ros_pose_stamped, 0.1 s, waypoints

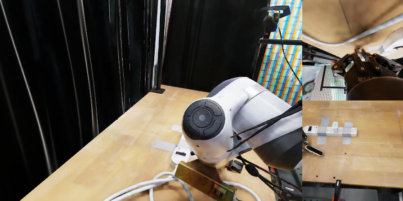R 370 71 27, -19 -65 -74, 95 -31 3, 25. Camera 430 578 426, 29 -87 -40, -94 -33 4
pose: {position: {x: 0.3705, y: 0.0710, z: 0.0275}, orientation: {x: 0.759, y: 0.542, z: -0.286, w: 0.222}}
gripper: {position: 0.0250}

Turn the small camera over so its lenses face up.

pose: {position: {x: 0.3674, y: 0.0706, z: 0.0204}, orientation: {x: 0.756, y: 0.549, z: -0.290, w: 0.207}}
gripper: {position: 0.0002}
